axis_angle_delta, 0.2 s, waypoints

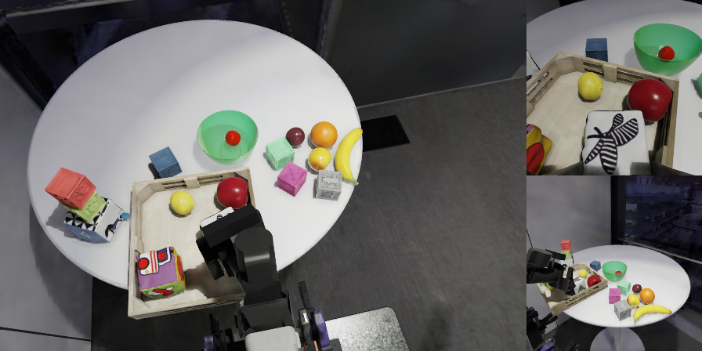R 377 14 85, 83 22 -51, 26 -97 0, 74. Camera 150 1 766, 47 -12 -88, -25 -97 0

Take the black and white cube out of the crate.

position: -0.3 0.0 -1.3; rotation: 0.12 0.99 -0.12 1.0
